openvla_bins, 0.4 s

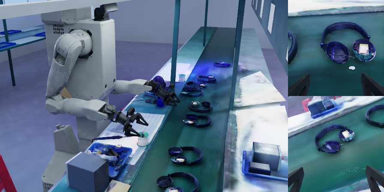R -8 180 1653, 88 43 -21, -45 58 -68, 89. L 226 49 2104, 82 55 -17, -40 33 -86, 73. Camera 868, 0 -94 -34

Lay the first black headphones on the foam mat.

128 128 128 128 128 128 253 212 150 126 147 139 172 146
